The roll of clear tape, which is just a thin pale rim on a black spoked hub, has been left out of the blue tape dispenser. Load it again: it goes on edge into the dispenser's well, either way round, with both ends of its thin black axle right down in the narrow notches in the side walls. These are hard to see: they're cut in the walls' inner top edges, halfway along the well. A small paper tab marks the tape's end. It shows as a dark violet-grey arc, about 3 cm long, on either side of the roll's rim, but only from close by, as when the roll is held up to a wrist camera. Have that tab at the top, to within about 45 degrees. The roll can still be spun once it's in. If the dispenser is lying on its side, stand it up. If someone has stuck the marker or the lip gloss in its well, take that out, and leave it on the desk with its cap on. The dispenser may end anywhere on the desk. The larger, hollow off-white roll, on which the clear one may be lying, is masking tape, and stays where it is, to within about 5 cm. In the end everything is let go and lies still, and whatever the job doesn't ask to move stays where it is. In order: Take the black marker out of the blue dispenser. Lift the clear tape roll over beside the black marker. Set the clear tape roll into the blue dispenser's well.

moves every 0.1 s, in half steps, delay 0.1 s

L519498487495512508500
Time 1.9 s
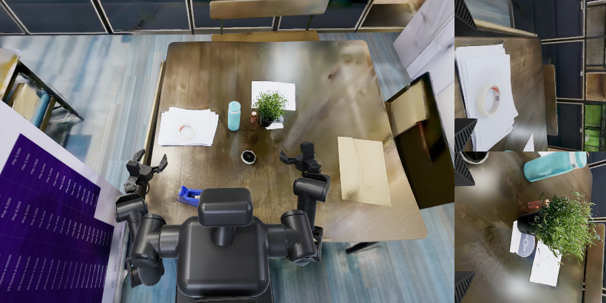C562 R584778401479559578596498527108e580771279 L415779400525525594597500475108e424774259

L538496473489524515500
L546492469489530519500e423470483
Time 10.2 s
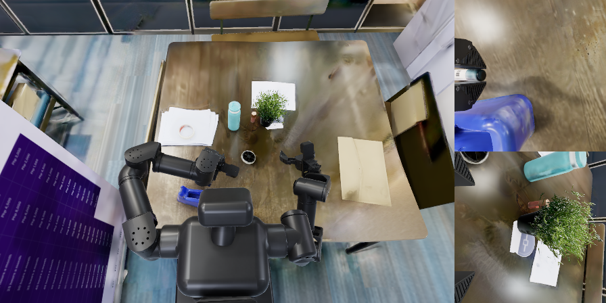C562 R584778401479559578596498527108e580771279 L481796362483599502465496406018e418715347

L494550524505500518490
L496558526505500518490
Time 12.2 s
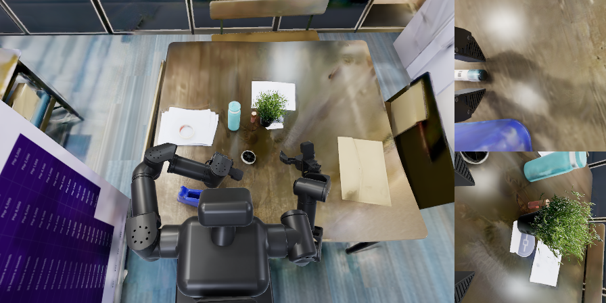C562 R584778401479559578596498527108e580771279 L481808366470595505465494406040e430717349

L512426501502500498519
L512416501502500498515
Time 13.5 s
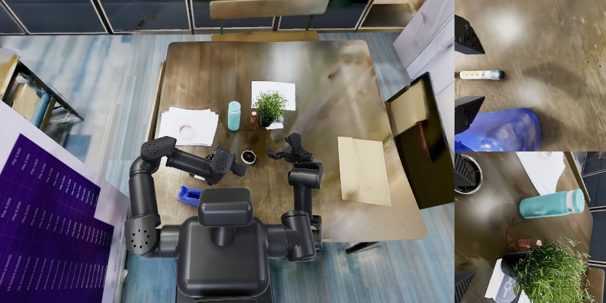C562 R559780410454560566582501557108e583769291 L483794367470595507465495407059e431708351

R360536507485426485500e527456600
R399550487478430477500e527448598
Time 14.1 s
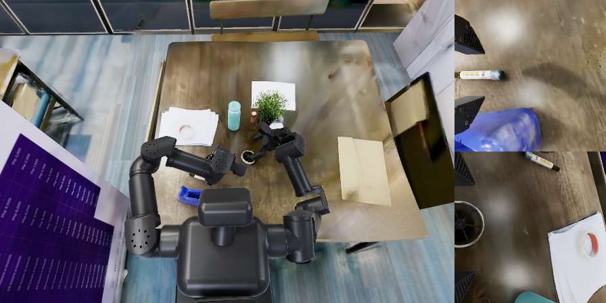C562 R534795404442581503522512597108e591754318 L483794367470595506465495407059e431708351

R529518488489486487500e510474523
R514506497498494494500e505490510
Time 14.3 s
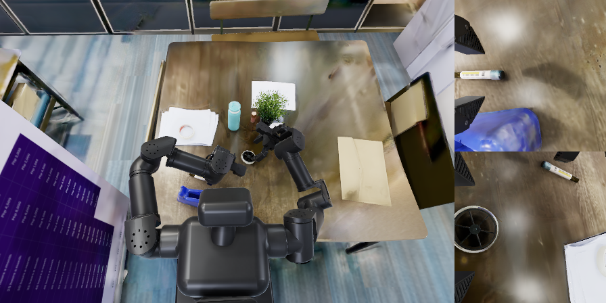C562 R537797402446584496517516597108e592751321 L483794367470595506465495407059e431708351

R504502498
hold
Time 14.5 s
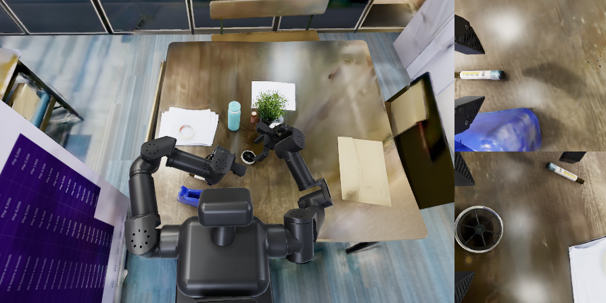C562 R537798402447584495516516597108e592750321 L483794367470595506465495407059e431708351

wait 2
R486522501499494492500
R472542500501488486500
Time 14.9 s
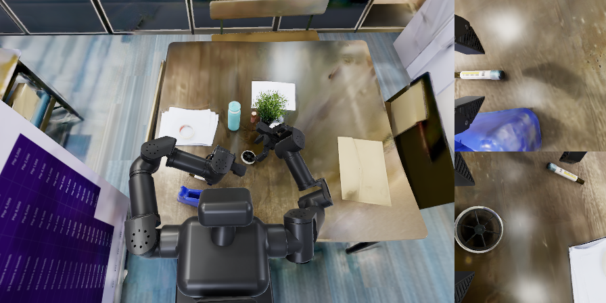C562 R537799402449586495516515598108e591750322 L483794367470595506465495407059e431708351

R466542496501488490500
R478536497500494494500e499490512
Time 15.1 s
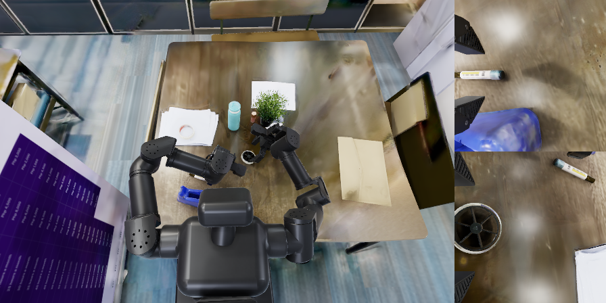C562 R534803402452588493512514598108e590750323 L483794367470595506465495407059e431708351

R488528499500498498490e509486509
R498522498500500498490
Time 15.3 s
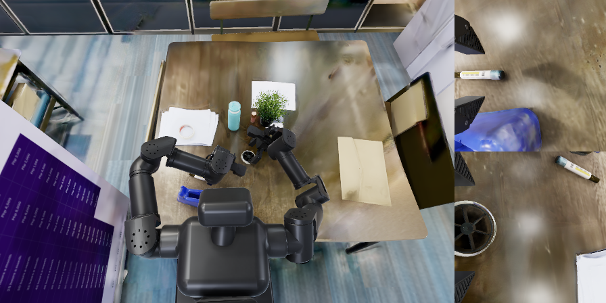C562 R531807402453588493511514598107e590750324 L483794367470595506465495407059e431708351

R498518498500500500492
R496514496
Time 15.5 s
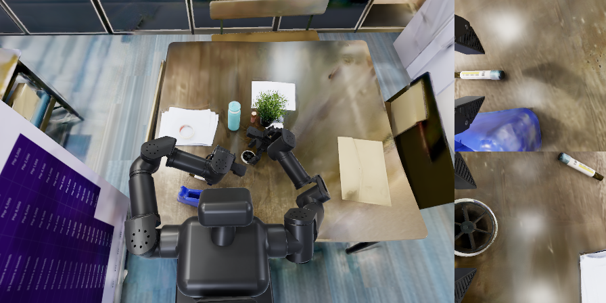C562 R532808402454588493511514598099e590749324 L483794367470595506465495407059e431708351

R496510496498500500467
R496504498500500500468
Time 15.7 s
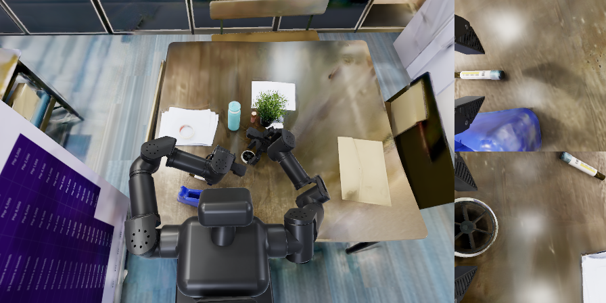C562 R531810401454588492511514598094e590750324 L483794367470595506465495407059e431708351

R498500500500500500473
R498500498500500500487e506494504
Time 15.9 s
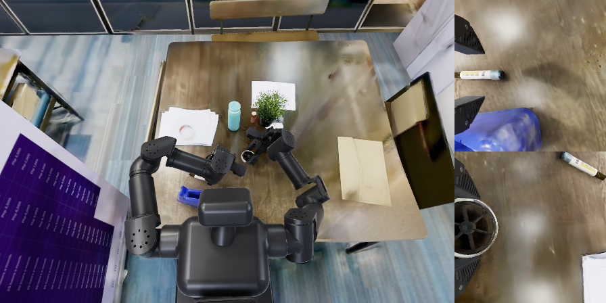C562 R531810401454588492511514598080e590749324 L483794367470595506465495407059e431708351

R498500498500500500487
R500500500500500500487
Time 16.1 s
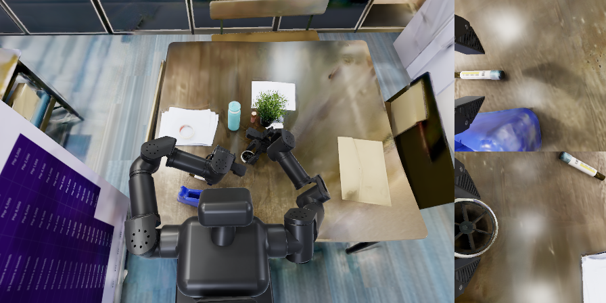C562 R531810401454588492511514598080e590749324 L483794367470595506465495407059e431708351

hold
hold
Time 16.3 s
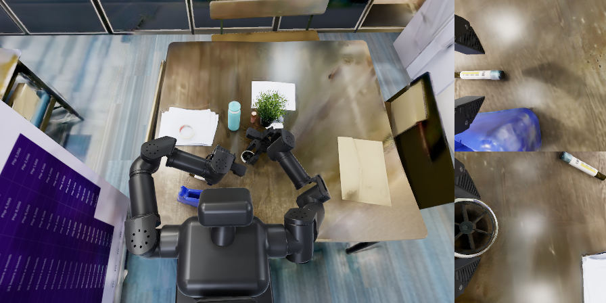C562 R531810401454588492511514598080e590749324 L483794367470595506465495407059e431708351

R500494500
R500488500
R500460500
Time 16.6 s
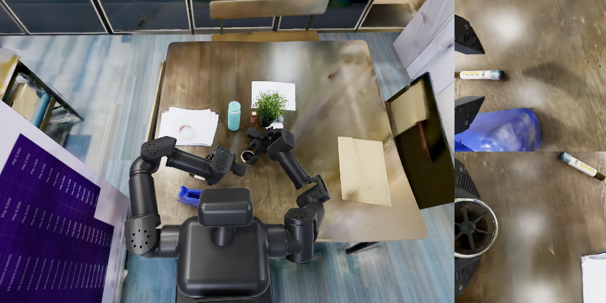C562 R531809401454588492511514598080e591749325 L483794367470595506465495407059e431708351

R500438500
R500456504
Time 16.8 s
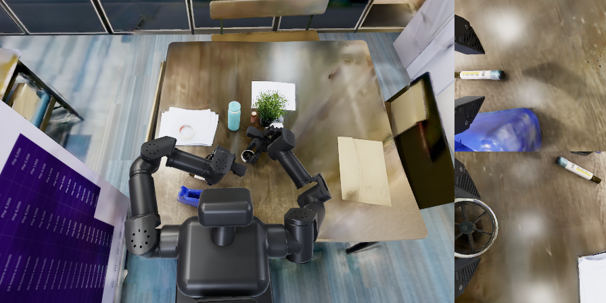C562 R531803401454588492511515598080e591747325 L483794367470595506465495407059e431708351

R500484506e511484507
Re508488505
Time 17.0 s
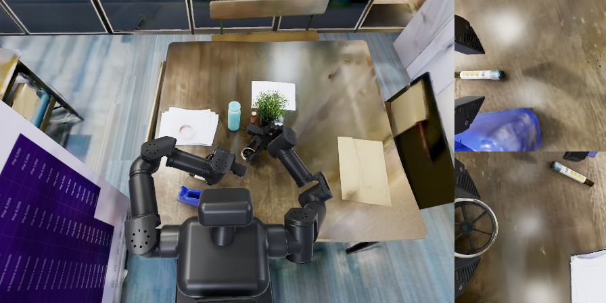C562 R531801401453588492511515598080e592746326 L483794367470595506465495407059e431708351

hold
hold
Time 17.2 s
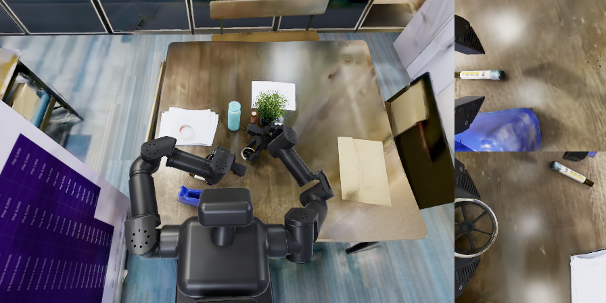C562 R531801401454588492511514598080e593745326 L483794367470595506465495407059e431708351

hold
R475492482495496508490 L494488498499506490500
R450484465489492517490 L488476497501512482500
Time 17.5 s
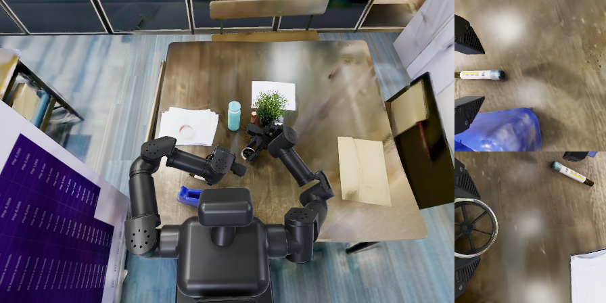C562 R530800400452587491510516598080e592746326 L483793366473596507462496407059e427708350

R446484466489492517490 L486472499501510480500
R448484465491492517490 L488472495501514480500
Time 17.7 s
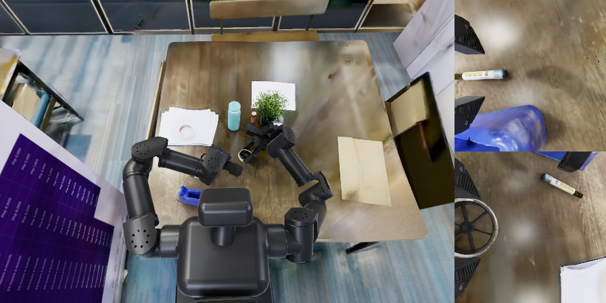C562 R524799396447583485506521598080e591747326 L481790366480598508458499409059e420708348

R441480462489492521490e500498502 L486472497501514478500
R445482464489492519490e502494504 L488474495501512480500
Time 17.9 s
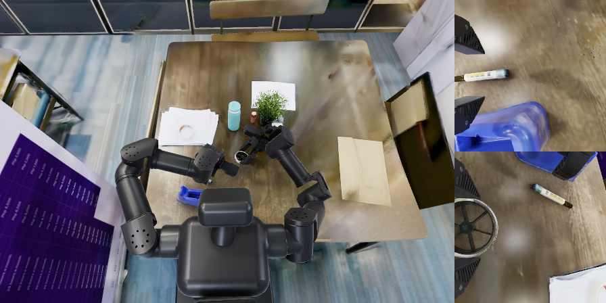C562 R517797392440578480501525597080e591747326 L479787366488599509453503412059e412708346

R454484467491492515490 L488474495503512480500
R445482464489492519490 L488472495503514480500
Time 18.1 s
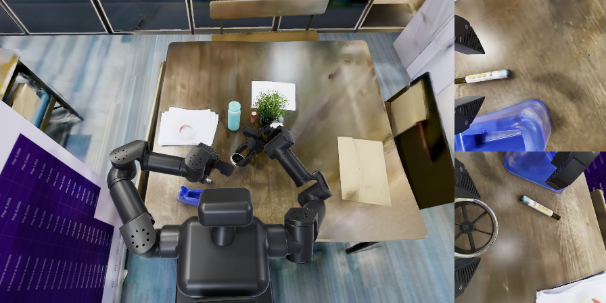C562 R513795389437574476497528596080e590747326 L478784365496599510449507414059e404709342

R445482464489492519490 L488474495503512482500
R448482465487492517490 L490474495503512480500
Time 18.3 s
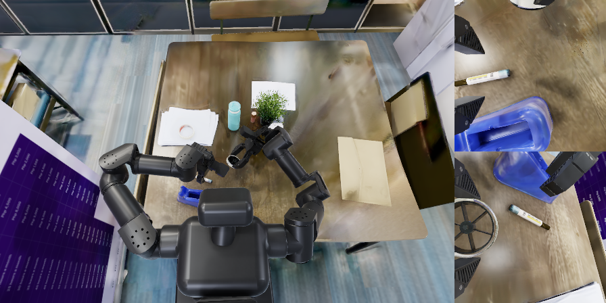C562 R507793385433569471492532594080e588748326 L477782365503599511446511417059e397709337

R445482462485490517490e487500509 L487474493503512478500
R450484465487492517490e493498509 L488476497505510482500
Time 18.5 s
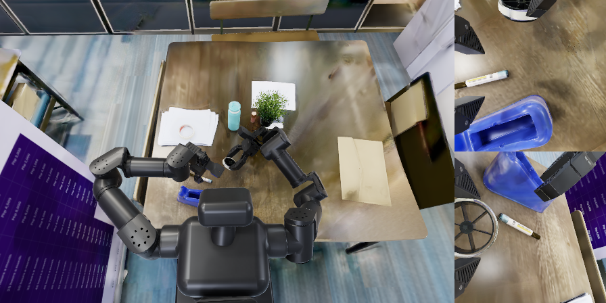C562 R501791380430562465487537592080e587749327 L476779364511599512443516420059e391710333

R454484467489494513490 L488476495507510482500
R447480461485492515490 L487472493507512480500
